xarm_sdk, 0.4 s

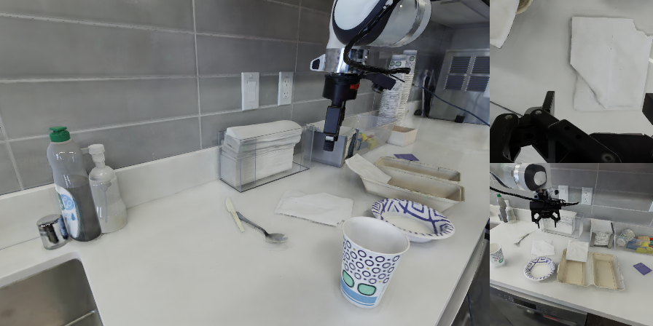R 562 -55 154, 2 0 -100, -44 90 -1, 88. Camera 232 488 340, 72 -59 -36, -63 -78 1
arm.set_servo_cartesian([561.6, -55.3, 154.5, -179.6, 1.2, -153.9])
arm.set_gripper_position(850)

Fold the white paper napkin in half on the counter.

arm.set_servo_cartesian([561.2, -53.3, 156.5, -180.2, 0.0, -153.9])
